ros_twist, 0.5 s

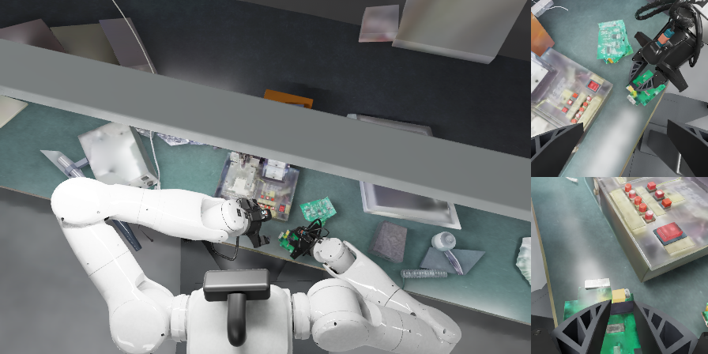R 244 -161 70, 41 49 -77, 76 -65 -2, 22. L 253 -53 262, 12 -42 -90, -96 -27 0, 89. Camera 52 -47 1344, 31 -1 -95, -2 -100 1

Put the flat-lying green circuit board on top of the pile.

right_twist: {linear: {x: 0.053, y: -0.064, z: 0.100}, angular: {x: -0.03, y: 0.04, z: 0.06}}
right_gripper: {position: 0.006}
left_twist: {linear: {x: 0.000, y: 0.000, z: 0.000}, angular: {x: 0.00, y: 0.00, z: 0.00}}
left_gripper: {position: 0.090}
